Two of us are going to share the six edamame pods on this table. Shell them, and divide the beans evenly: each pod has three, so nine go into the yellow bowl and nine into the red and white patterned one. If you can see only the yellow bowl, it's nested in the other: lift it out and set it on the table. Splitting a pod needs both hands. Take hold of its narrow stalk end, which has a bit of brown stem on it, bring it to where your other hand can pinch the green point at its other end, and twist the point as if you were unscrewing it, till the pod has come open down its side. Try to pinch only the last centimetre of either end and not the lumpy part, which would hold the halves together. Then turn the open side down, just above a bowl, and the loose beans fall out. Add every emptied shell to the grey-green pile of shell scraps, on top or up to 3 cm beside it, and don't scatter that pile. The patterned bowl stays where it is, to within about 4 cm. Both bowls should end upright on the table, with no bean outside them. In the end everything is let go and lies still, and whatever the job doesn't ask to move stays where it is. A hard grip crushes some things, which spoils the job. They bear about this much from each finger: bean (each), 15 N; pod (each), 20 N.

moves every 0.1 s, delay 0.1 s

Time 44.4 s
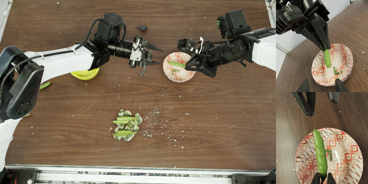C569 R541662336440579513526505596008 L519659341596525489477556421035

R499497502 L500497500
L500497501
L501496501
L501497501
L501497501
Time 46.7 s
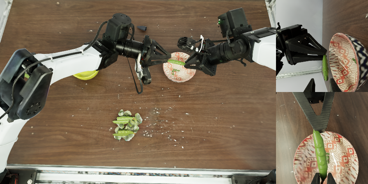C569 R540662336439578513526504596008 L525658340597522487478598502019

L503507496
L503507496
L503507496
L502506497
L501503499
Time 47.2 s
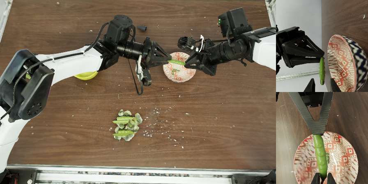C569 R540661336439578513526504596008 L526659339596523486478597503019

hold
hold
hold
hold
hold
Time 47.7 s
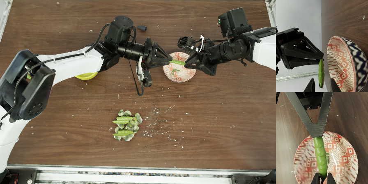C569 R540661336439578514526504596008 L526659339596522486478598503019

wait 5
L499500500497499500495
L498500500494498501495
L498500500494498501495
L498500500495499501495
L499499500496499501495
L499498500497499500495
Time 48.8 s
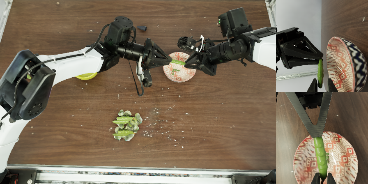C569 R540661336439578514526504596008 L526660339596522486478597501010

L499499500497499501495
hold
hold
hold
L499501499489498502500
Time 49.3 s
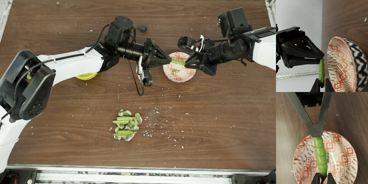C569 R541662336440579514527504596008 L526659339597522486478598499006

L499501499479496503508
L499502499463492506500
L499502498450489507500
L499503498439487509500
L498503498432485510500
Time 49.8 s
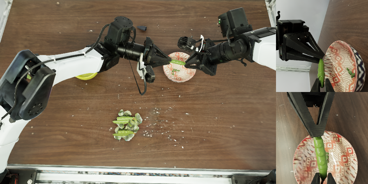C569 R541662336440579514527504596008 L526660339596522486474588460006

L498503497428484511500
L498502497426484511500
L498502496425483511500
L498501496425483511500
L498501496426483511500
